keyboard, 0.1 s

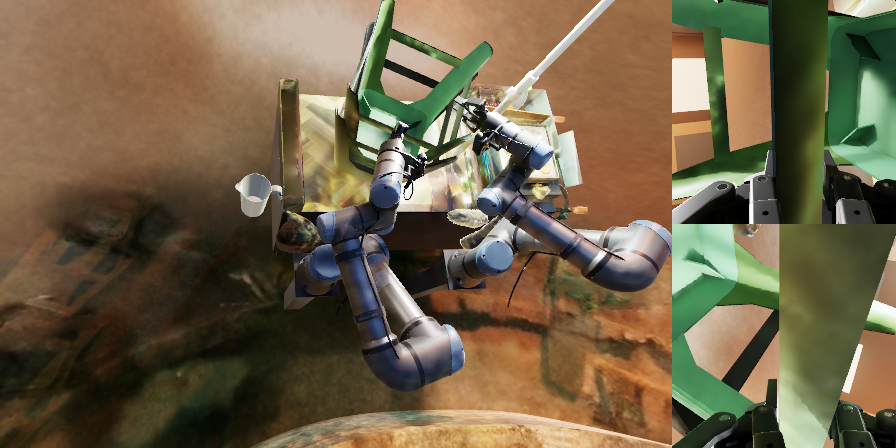R 605 965 744, -60 34 72, -38 -92 11, 30. L 394 970 628, 30 41 86, -13 91 -38, 30. Camera 2297, 20 93 30, 98 -21 0

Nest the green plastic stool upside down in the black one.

R> f2 x30 L> f3 x29
